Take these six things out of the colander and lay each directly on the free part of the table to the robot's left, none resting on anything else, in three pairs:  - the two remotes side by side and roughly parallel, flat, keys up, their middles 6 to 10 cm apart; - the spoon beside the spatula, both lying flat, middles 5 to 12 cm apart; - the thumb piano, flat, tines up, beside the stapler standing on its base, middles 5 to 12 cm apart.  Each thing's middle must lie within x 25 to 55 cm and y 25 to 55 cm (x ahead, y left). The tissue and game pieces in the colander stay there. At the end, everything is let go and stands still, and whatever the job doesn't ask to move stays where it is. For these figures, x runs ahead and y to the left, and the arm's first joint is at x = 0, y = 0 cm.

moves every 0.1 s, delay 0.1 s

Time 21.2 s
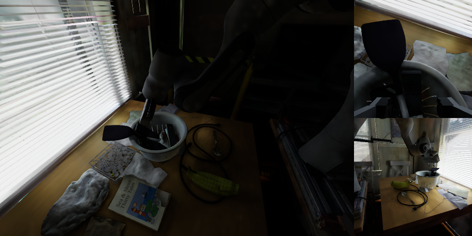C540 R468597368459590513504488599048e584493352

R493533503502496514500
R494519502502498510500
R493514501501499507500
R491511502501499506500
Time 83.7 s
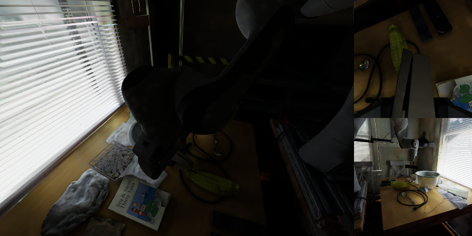C540 R502600316528596505445520419041e585491349

R504515481498495502500
R508522469497493502500
R506515480498495502500
R503512485498496502500
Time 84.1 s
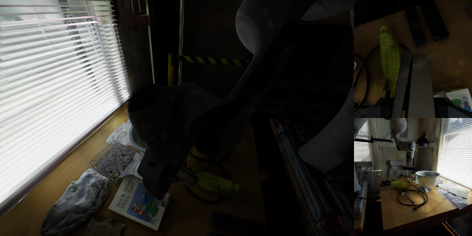C540 R505607306525597504452516414041e583493348

R504516483497495502500
R509525471497494502500
R506518481499496501500
R502514486499496502500
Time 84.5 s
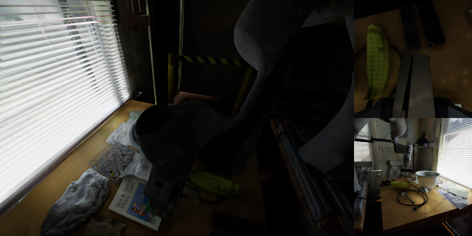C540 R507613299523597502457512411041e581496346

R503516483498495502500
R508525472497494502500
R506518481498496501500
R501517489499498502500
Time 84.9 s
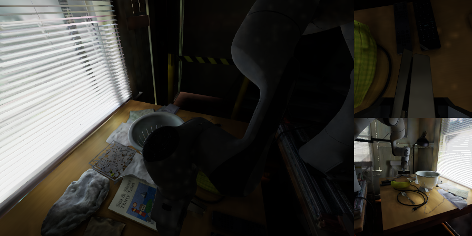C540 R510622289521598501464509407041e578501343

R500522490499497502500
R505534481498496501500
R503523486
R498517494
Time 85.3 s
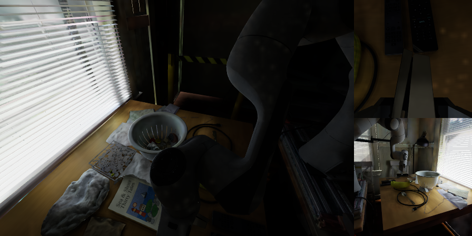C540 R511631285520598500467507406041e575506341

R498517498
R503526494
R501523493
R498514497
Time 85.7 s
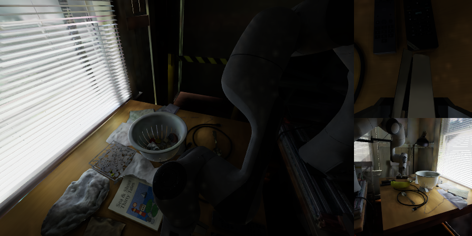C540 R512640283520598500467507406041e572512339

R497510499
R500511499
R500510499
R499507500
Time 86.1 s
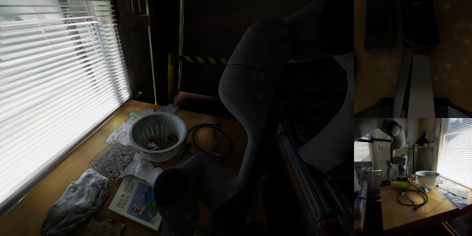C540 R512644282520598500467507406041e571515338

R498507500
R499509499
R499508499
R499504499
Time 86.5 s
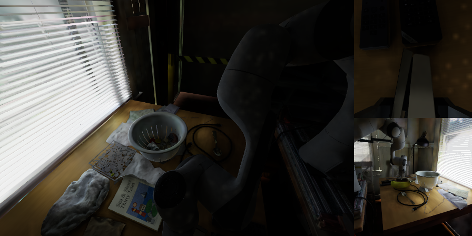C540 R512646282520598500467507406041e570517338

R498501500
hold
hold
hold
R500501500500500500520
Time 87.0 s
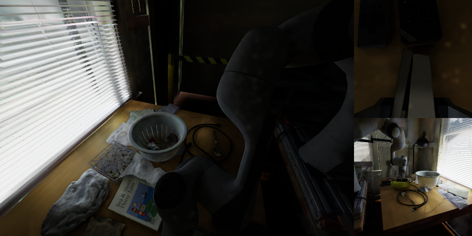C540 R512646282520598500467507406041e570517337

R500501499500500500520
R500501499500500500513
hold
hold
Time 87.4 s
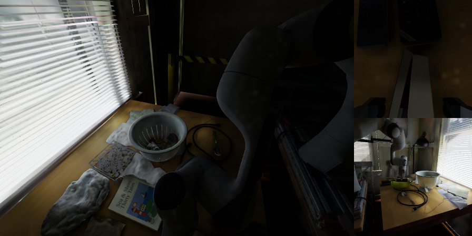C540 R512647282520598500467507406060e570517337

hold
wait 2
R499500500497501503500
R499500501494502505500
R500501503491502508500
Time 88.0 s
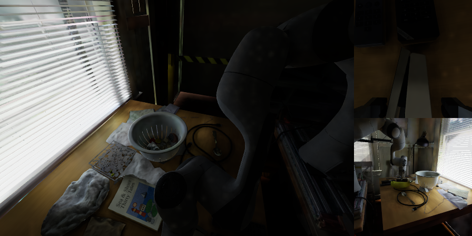C540 R511647282517598497466503406058e570517338

R501500504489502510500
R500499502488503511500
R501499502488503510500
R499499503488503510500
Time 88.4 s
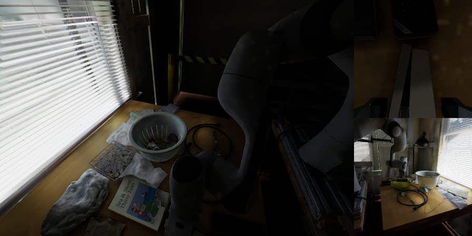C540 R510647283501598479464481409058e571518345

R499500502488502510500
R500502502488502510500
R499501501488503510500
R500500501493502506500
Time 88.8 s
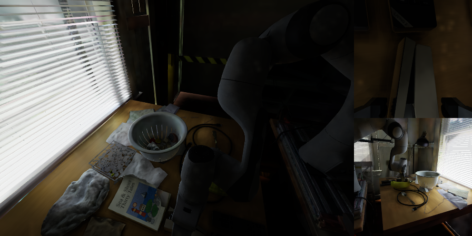C540 R509647283487593464464462415058e571520350

hold
hold
R500498500
hold
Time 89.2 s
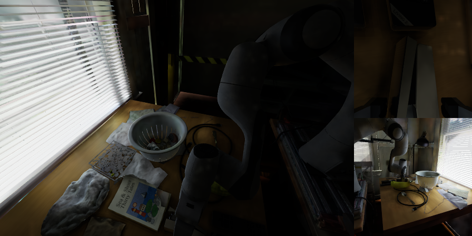C540 R509647283484590461465457417058e571521351

hold
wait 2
R500500500500500500495
R500500500500500500495
R500500500500500500493
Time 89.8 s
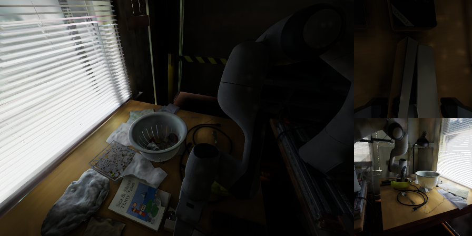C540 R509647283484591461465458417054e571521351

R500500500500500500493
R500500500500500500495
R500500500500500500493
R500501500500500500493
